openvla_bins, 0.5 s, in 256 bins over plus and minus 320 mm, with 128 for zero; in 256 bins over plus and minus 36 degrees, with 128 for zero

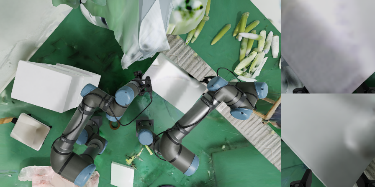R 368 -37 908, -57 -8 82, -13 -97 -18, 70. L 16 -82 901, 31 -30 90, 20 95 25, 68. Camera 1565, 0 10 -99

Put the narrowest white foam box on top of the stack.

124 129 123 128 128 128 179 124 130 123 128 128 128 172
